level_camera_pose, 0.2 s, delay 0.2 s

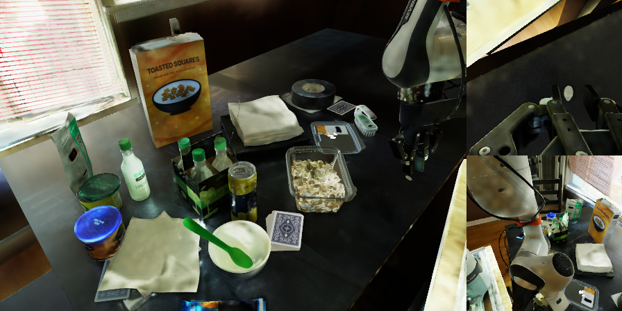R 414 496 577, 9 95 -29, -95 -1 -31, 30. Camera 533, -3 60 80, 100 5 0
R603624394509595471405499469030

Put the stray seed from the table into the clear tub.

R603628394509595472405499469030
